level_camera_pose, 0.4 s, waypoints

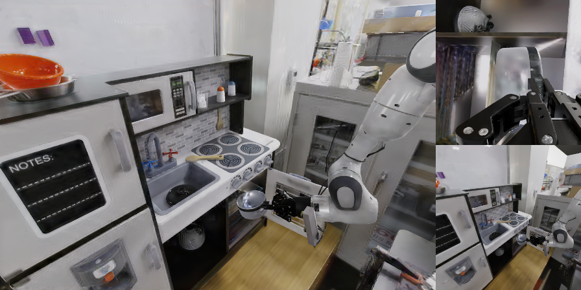R 169 606 602, -87 29 39, -26 -96 14, 11. Camera 732, -2 48 88, 100 4 0
R542652401413529539474404514011

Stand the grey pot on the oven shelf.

R521662421413510549491401505000
